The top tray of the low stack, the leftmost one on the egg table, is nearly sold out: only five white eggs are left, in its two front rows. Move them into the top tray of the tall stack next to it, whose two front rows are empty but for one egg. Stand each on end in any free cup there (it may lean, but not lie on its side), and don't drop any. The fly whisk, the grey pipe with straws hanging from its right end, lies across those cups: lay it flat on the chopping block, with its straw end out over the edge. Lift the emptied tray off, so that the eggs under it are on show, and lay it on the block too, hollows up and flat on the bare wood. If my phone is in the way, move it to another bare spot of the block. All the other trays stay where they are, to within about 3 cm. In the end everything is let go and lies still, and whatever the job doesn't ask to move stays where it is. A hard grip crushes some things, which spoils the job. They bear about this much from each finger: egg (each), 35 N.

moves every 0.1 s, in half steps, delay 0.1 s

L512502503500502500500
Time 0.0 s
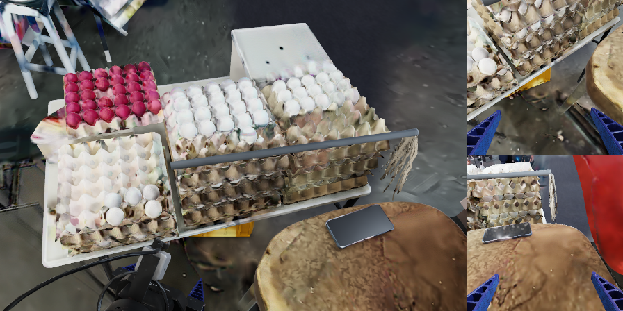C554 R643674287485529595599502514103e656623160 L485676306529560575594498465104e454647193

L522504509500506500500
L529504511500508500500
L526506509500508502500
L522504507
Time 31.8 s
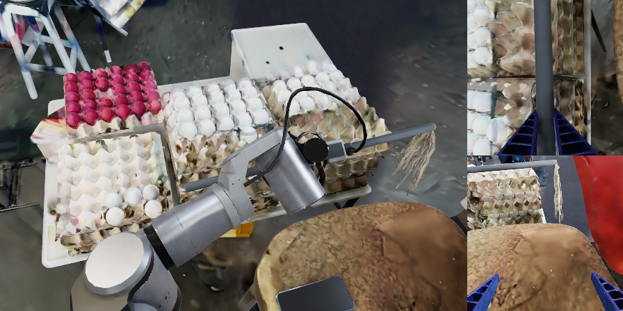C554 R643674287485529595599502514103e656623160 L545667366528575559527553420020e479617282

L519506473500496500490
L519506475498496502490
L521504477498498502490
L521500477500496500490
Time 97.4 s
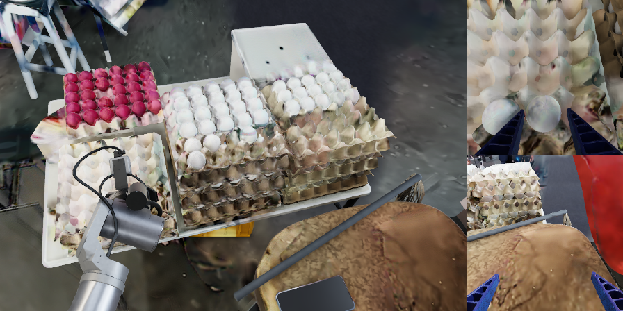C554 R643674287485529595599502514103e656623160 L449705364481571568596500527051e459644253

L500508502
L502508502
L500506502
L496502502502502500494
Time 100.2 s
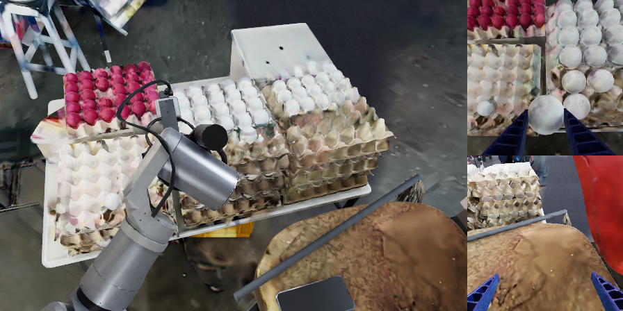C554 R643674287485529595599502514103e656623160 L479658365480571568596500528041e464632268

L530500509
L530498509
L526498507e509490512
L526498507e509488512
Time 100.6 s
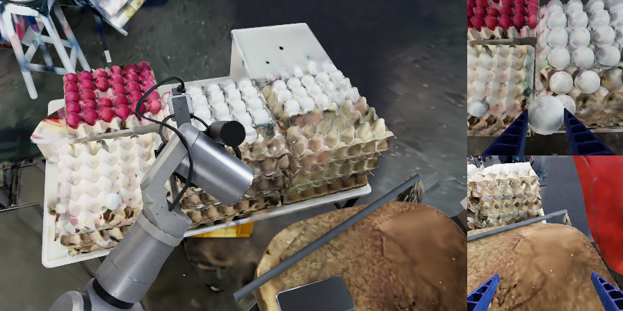C554 R643674287485529595599502514103e656623160 L485658366480571568596500528041e467632271

L526500509
L530500509
L528502509
L524500509
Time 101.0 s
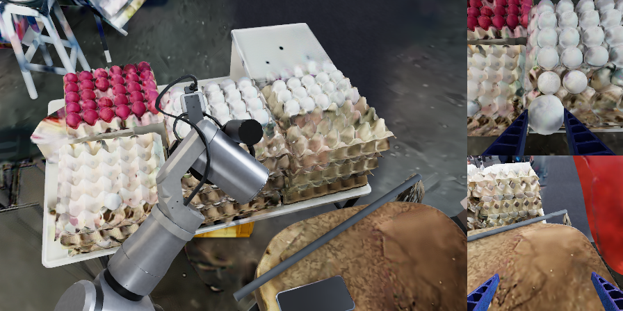C554 R643674287485529595599502514103e656623160 L490658368480571568596500528041e470630273

L526502509
L528502509
L530502509
L528500509
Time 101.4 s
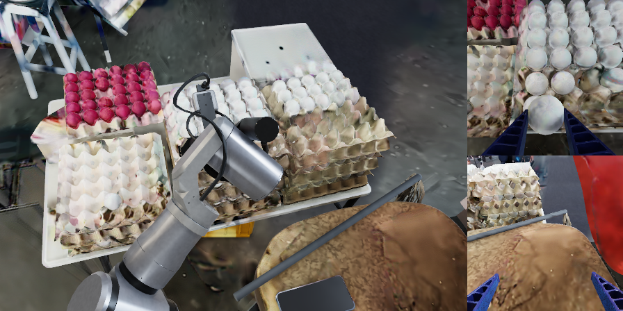C554 R643674287485529595599502514103e656623160 L496658370480571568596500528041e474630275

L524500507e510490510
L524502507e510488510
L526500509
L530500509
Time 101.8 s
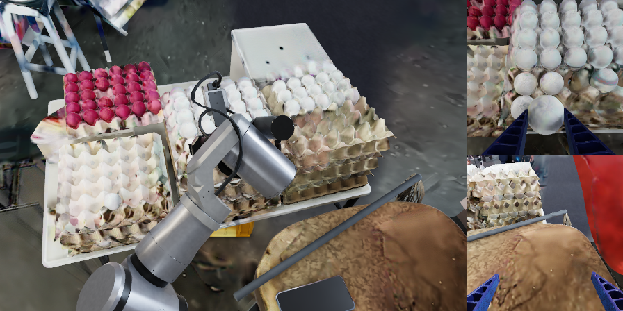C554 R643674287485529595599502514103e656623160 L501658371480571568596500528041e478628277

L531500511
L526500509
L526504509
L527508511
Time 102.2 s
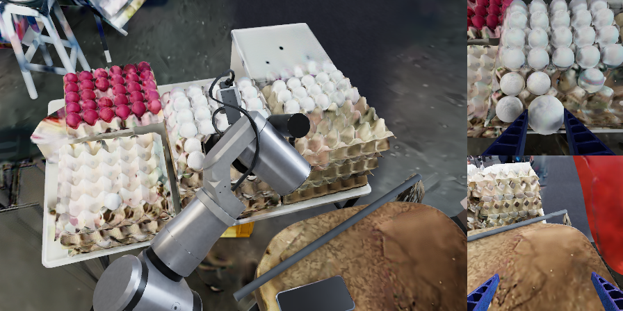C554 R643674287485529595599502514103e656623160 L506659373480571568596500528041e482627279

L529512511
L527510511
L522508507
L514514507
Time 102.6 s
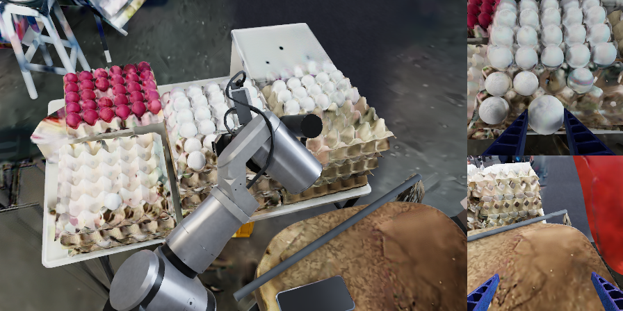C554 R643674287485529595599502514103e656623160 L511661375480571568596500528041e487627280

L508520508
L506522506
L506522504
L506520504
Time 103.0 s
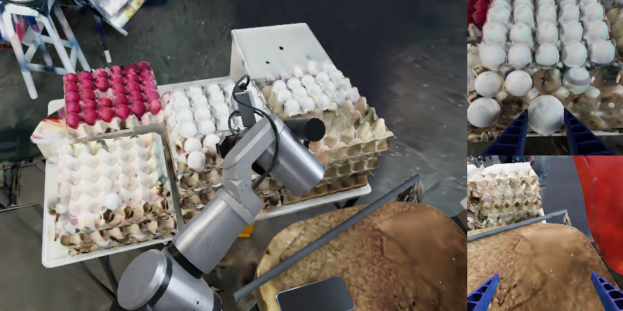C554 R643674287485529595599502514103e656623160 L513664376480571568596500528041e489628280

L506518504
L504516504
L502514502
L500514502
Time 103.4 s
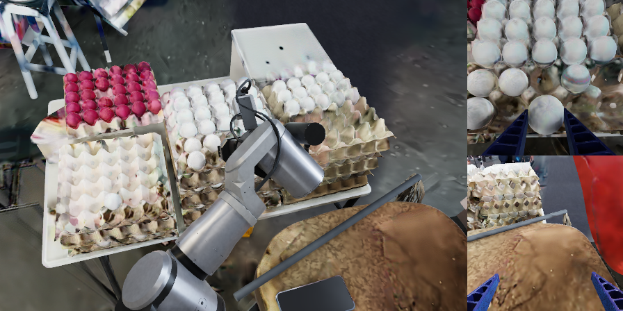C554 R643674287485529595599502514103e656623160 L514667377480571568596500528041e490629280

L502514502
L502514500
L500512500
L500512502
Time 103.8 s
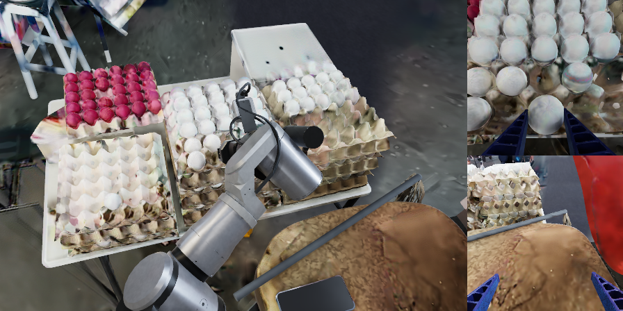C554 R643674287485529595599502514103e656623160 L514669377480571568596500528041e490629280

L500512502
L502512500
L502512500
L502512502
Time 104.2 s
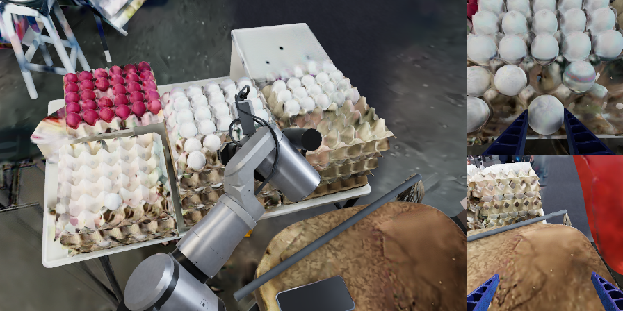C554 R643674287485529595599502514103e656623160 L514671378480571568596500528041e490630280

L500512502
L500512500
L500512500
L502508500
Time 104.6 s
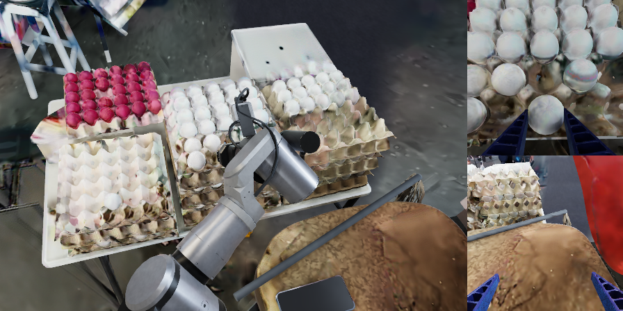C554 R643674287485529595599502514103e656623160 L514673378480571568596500528041e491631279

L502506500
L502504500
hold
hold
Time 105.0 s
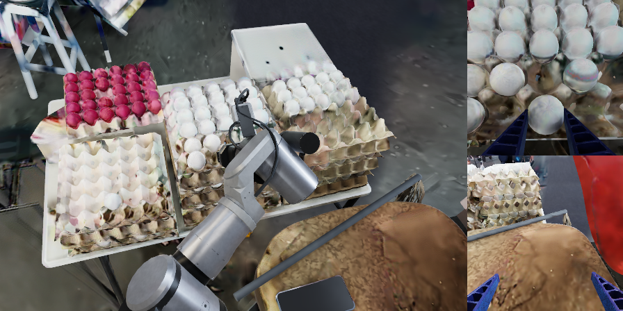C554 R643674287485529595599502514103e656623160 L514674378480571568596500528041e491631279

hold
hold
L500502498500500500514
L500500498500500500511
L502474494500500500507
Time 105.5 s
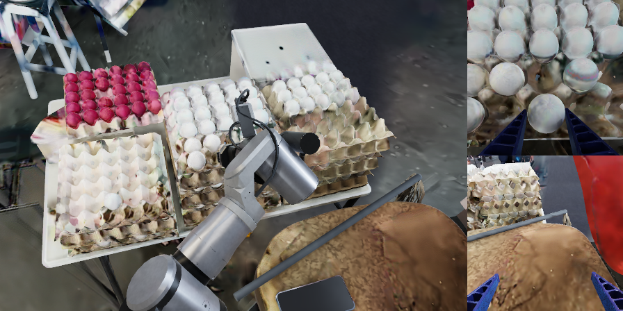C554 R643674287485529595599502514103e656623160 L514674378480571568596500528048e491630279

L502446492
L481430489
L461432482
L457460486
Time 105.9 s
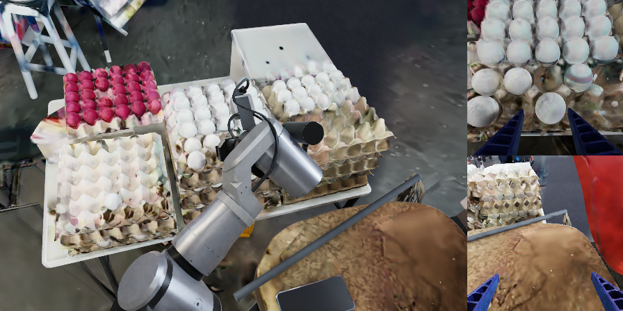C554 R643674287485529595599502514103e656623160 L511664375480571568596501528052e488628280

L470484493
L472498491
L470496493
L474498493
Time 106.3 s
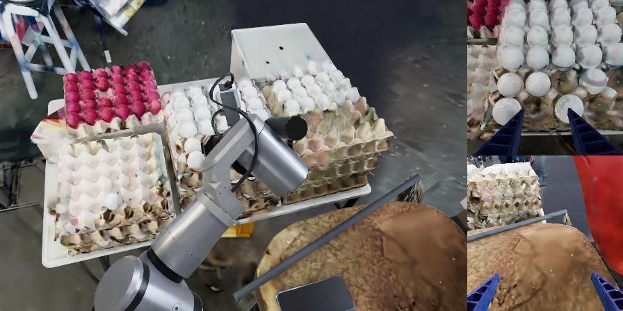C554 R643674287485529595599502514103e656623160 L505661373480571568596500528052e481628279

L474498493
L472498493
L468498493
L470498493
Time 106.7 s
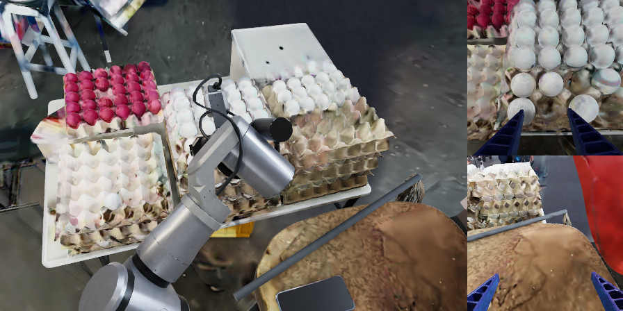C554 R643674287485529595599502514103e656623160 L499661372480571568596500528052e477629277

L474496495
L474496495
L472498495
L470498493
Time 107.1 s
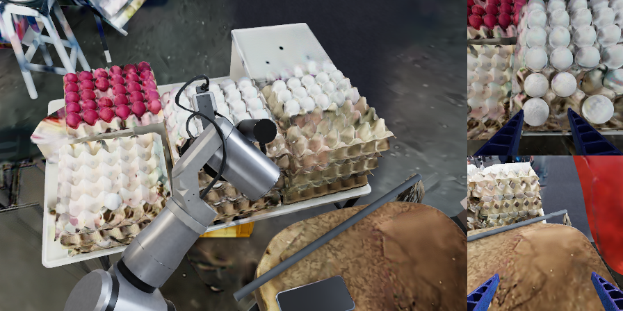C554 R643674287485529595599502514103e656623160 L494661371480571568596500528052e473629275

L472498493
L474496495
L474498495
L472496495502502500500
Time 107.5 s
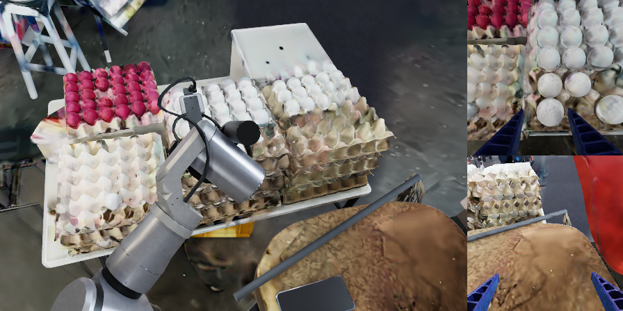C554 R643674287485529595599502514103e656623160 L488661369480571568596500528052e469629273

L472498493
L470498493
L474498495
L474496495
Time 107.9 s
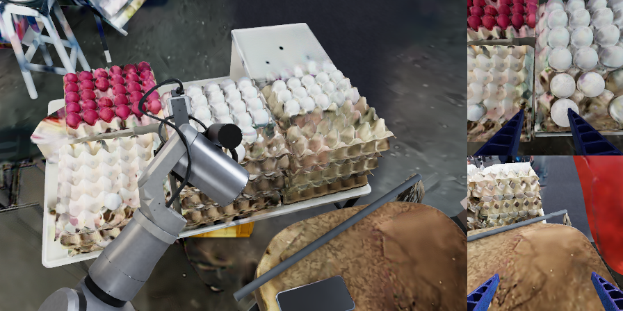C554 R643674287485529595599502514103e656623160 L483661368480571568596500527052e464629270

L474496493
L470498493
L470498493
L474498495
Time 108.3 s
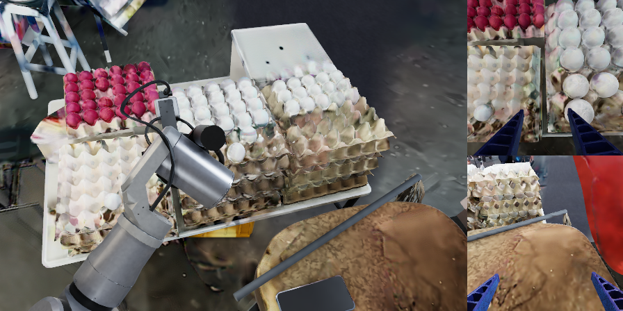C554 R643674287485529595599502514103e656623160 L477661367480571568596500527052e461629267

L474498495
L474500493
L470502493
L472502495
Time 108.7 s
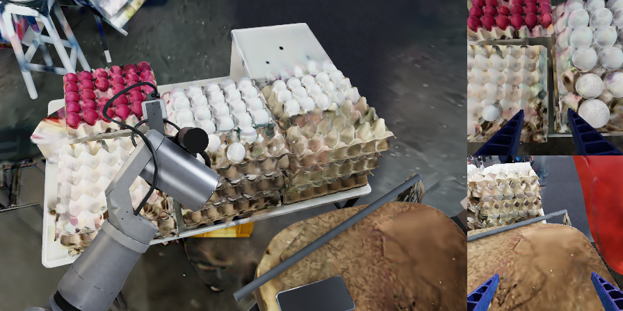C554 R643674287485529595599502514103e656623160 L472662366480571568596500527052e457629265

L474500495
L474502495
L474506493
L472508493
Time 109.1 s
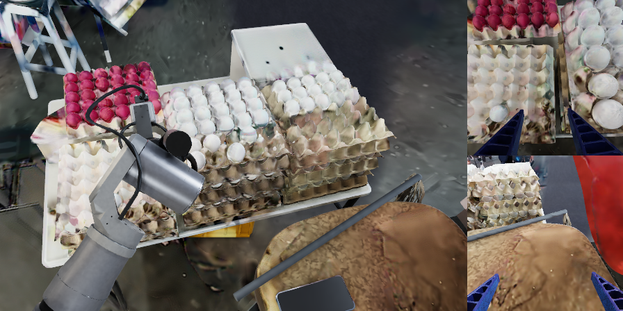C554 R643674287485529595599502514103e656623160 L466663365480570568596500527052e454629262

L472506495
L474504495
L474508495
L474512495500502500500
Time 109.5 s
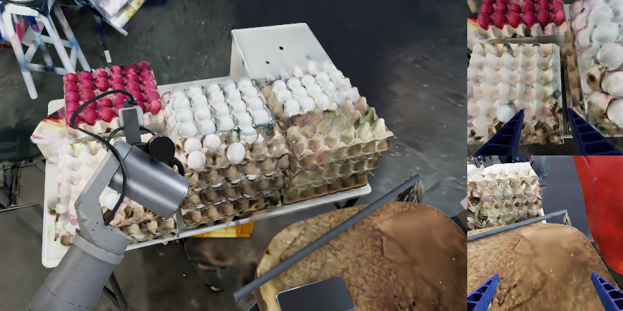C554 R643674287485529595599502514103e656623160 L461665364481570568596500527052e452629259

L472514493
L472512493
L476510495
L478512495500500500505
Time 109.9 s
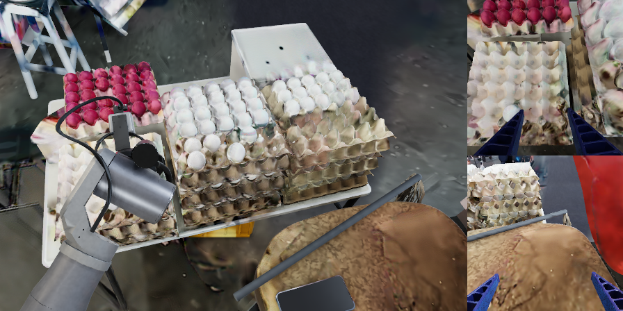C554 R643674287485529595599502514103e656623160 L457668362481571568596500526052e450630256

L476516495500500500505
L476518495
L476518495
L478514497
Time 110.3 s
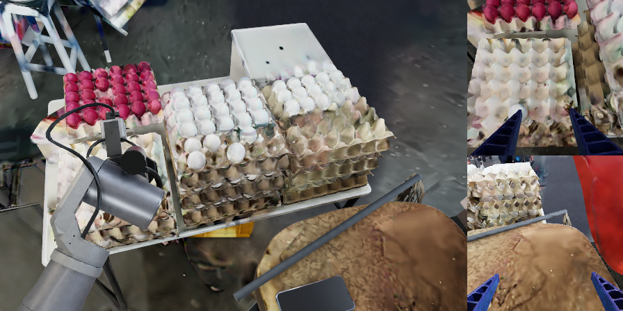C554 R643674287485529595599502514103e656623160 L452671362482571568597500526056e448631254

L480516497
L480518497
L480522495
L482522497
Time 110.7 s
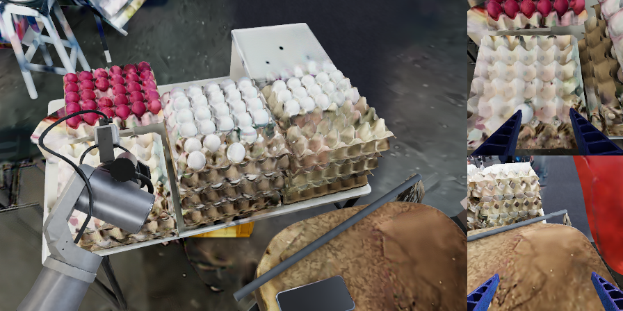C554 R643674287485529595599502514103e656623160 L449675361481571568597500526056e448632252

L484520497
L484520497
L486522497
L486524497
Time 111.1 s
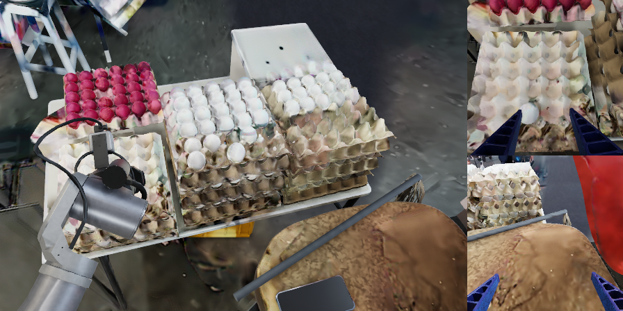C554 R643674287485529595599502514103e656623160 L445680360481571568596500526056e447633250

L484524497
L486522497
L488522497
L488522499
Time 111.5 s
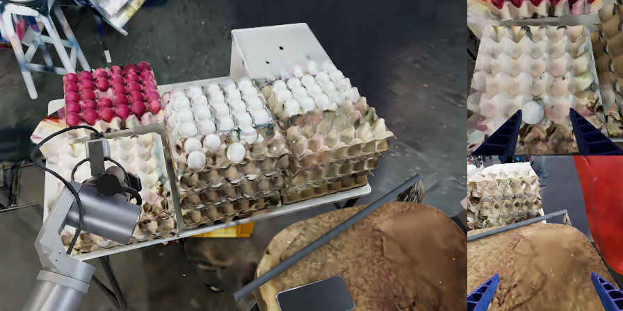C554 R643674287485529595599502514103e656623160 L443685360482571568596500526056e447634249

L488522497
L488518499
L490516498
L492514498
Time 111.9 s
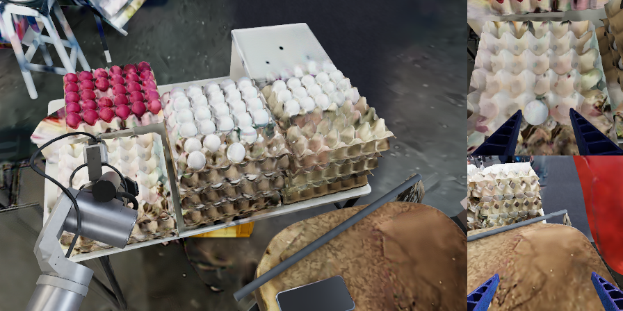C554 R643674287485529595599502514103e656623160 L441689360481571568596500526056e448635248

L492514498
L492512498
L492510498
L494510498
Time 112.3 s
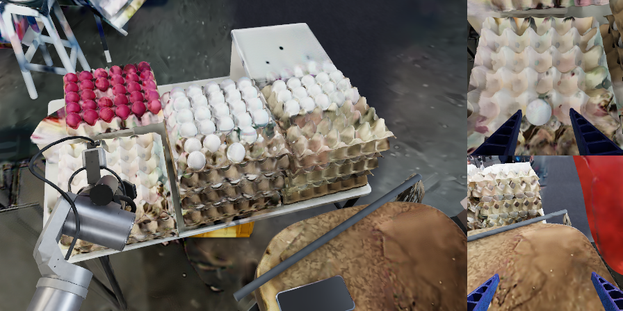C554 R643674287485529595599502514103e656623160 L439691359481571568596500526056e448636248

L494510498
L496510498
L496508498
L494508498
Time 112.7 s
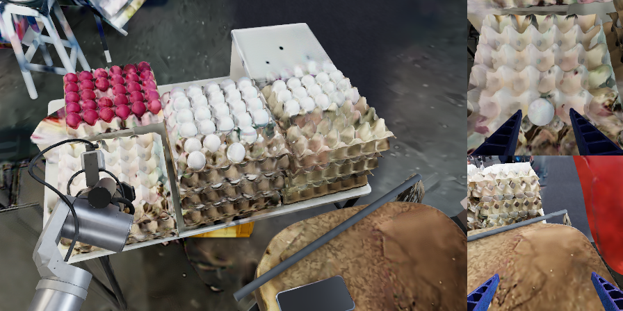C554 R643674287485529595599502514103e656623160 L438693359481571568596500526056e448637248

L494508498
L496508498
L496508500
L494508500
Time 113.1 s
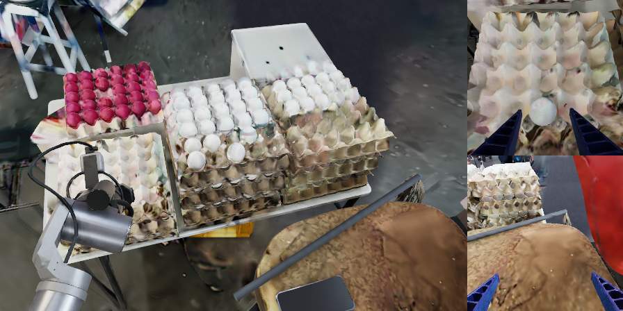C554 R643674287485529595599502514103e656623160 L437695359481571568596500526056e449637247

L496508500
L496508500
L498504500
hold
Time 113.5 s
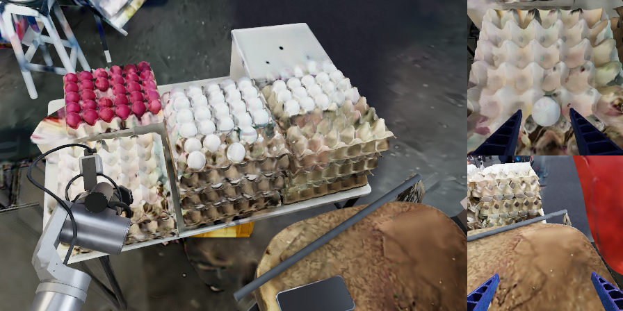C554 R643674287485529595599502514103e656623160 L436697359481571568596500526056e449638247

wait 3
L500508502
L500516502
L500518502
L498514504
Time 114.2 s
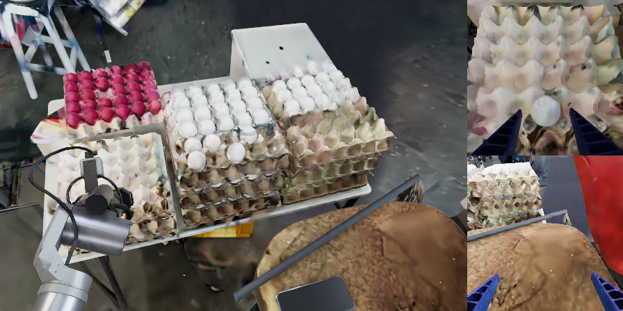C554 R643674287485529595599502514103e656623160 L436699359482571568596500526056e450638248

L498512504
L498512504
L498508504
L500508504
